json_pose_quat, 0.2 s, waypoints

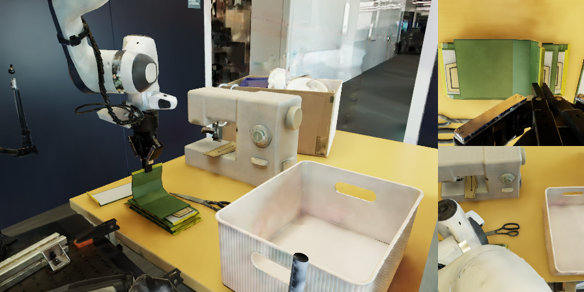R 486 200 129, -2 -1 -100, -11 99 0, 4. Camera 73 -566 493, 63 70 -33, 75 -66 0
{"arm": {"position": [0.486, 0.200, 0.129], "rotation": [0.010, 0.053, -0.999, 0.002], "gripper": 0.004}}

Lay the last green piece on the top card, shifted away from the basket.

{"arm": {"position": [0.492, 0.213, 0.109], "rotation": [0.001, 0.045, -0.999, 0.003], "gripper": 0.000}}
